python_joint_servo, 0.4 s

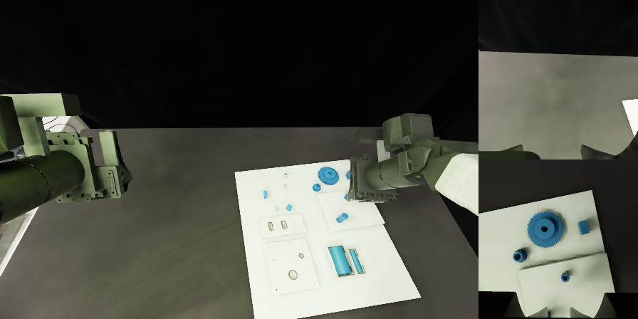R joints -8 95 68 -42 -1 0, 330 -293 83, 35 -4 -94, -13 -99 -1, 27. L joints -1 72 71 -42 0 0, 333 245 234, 74 -1 -67, -1 -100 0, 72. Camera 142 13 564, 56 -3 -83, -5 -100 0
right.servo_j([-0.131, 1.653, 1.183, -0.737, -0.011, 0.002])
right.gripper.move(0.027)
left.servo_j([-0.010, 1.251, 1.240, -0.726, 0.002, -0.001])
left.gripper.move(0.072)

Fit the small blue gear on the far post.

right.servo_j([-0.143, 1.656, 1.225, -0.751, -0.003, 0.001])
right.gripper.move(0.029)
